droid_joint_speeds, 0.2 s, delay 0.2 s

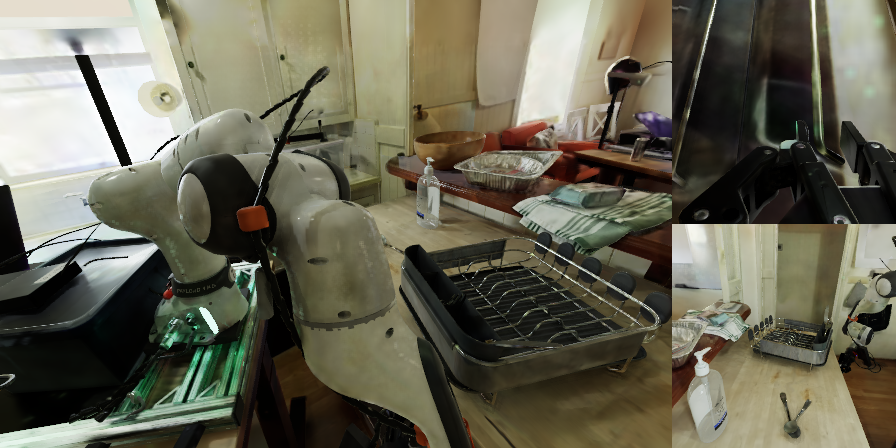R joints -41 71 -15 -93 64 89 -61, 385 -206 -102, 28 90 -33, 44 18 88, 30. Camera 286 -556 514, 5 90 -43, 99 -10 -11

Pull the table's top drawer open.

[0.00, 0.00, 0.00, 0.01, 0.00, 0.00, 0.01, 0.66]
